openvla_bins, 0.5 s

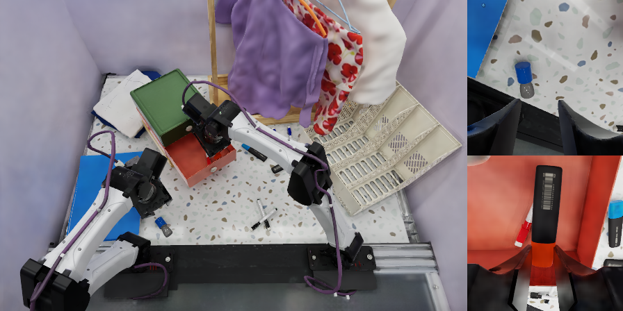R -63 -16 961, -22 16 96, 79 -55 27, 27. L -225 151 896, -10 23 97, 81 -55 22, 44. Camera 973, 1 -48 -88

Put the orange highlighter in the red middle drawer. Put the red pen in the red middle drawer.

129 131 133 127 130 127 0 122 139 135 112 124 120 134
